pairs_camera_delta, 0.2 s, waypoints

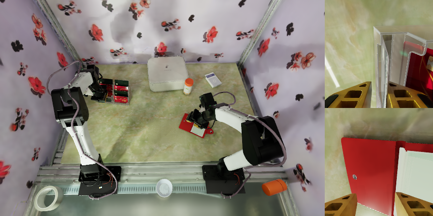R 169 83 899, -39 31 87, 82 55 17, 39. L -354 -52 966, 3 43 90, 14 -90 42, 13. Camera 851, 0 -50 -86

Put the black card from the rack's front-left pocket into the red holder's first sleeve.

R: position x=+1 y=+3 z=+1 rotation rx=-0.3 ry=+0.4 rz=-0.3 grip=-1 | L: position x=-3 y=-10 z=-8 rotation rx=+2.2 ry=-0.3 rz=+0.3 grip=+1
